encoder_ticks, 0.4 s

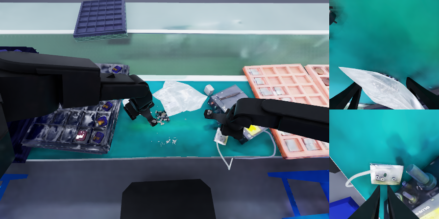R joints -40 49 82 -100 -48 9 67, 422 -230 57, 0 0 -100, 91 -42 0, 11. L joints 62 -15 -107 66 -3 -57 -33, 565 124 13, 27 21 -94, -61 79 0, 69. Torso joints 11. Base. Camera 221 22 603, 50 -3 -87, -5 -100 1
1589,2609,2977,915,1497,2145,2812,11,2752,1883,831,2800,2019,1394,1669,69,11,0,0,2048

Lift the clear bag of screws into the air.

1589,2609,2977,915,1497,2145,2812,11,2752,1882,832,2800,2020,1395,1669,50,11,0,0,2048
